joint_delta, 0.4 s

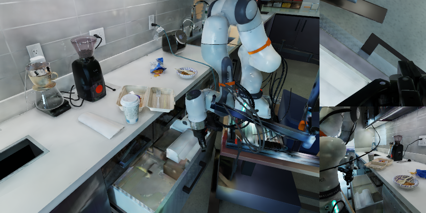R joints 35 31 18 -145 -2 165 31, 190 338 -158, -23 -4 -97, -35 94 5, 0. Camera 173 1139 630, 26 -79 -56, -95 -31 0

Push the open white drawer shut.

R508520495522479505517499
